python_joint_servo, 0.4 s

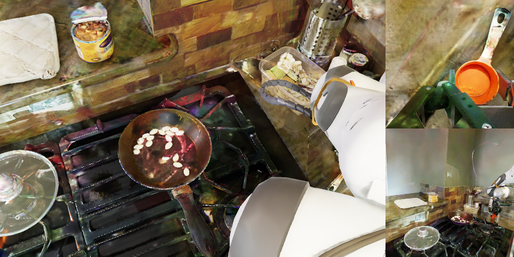R joints -40 30 -12 -102 10 133 -17, 414 -511 31, 0 -1 -100, 65 76 0, 53. Camera 152 -6 815, 51 -21 -83, -38 -93 0
arm.servo_j([-0.698, 0.528, -0.213, -1.785, 0.167, 2.315, -0.288])
arm.gripper.move(0.053)

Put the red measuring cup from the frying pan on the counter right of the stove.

arm.servo_j([-0.698, 0.528, -0.212, -1.785, 0.167, 2.316, -0.289])
arm.gripper.move(0.068)
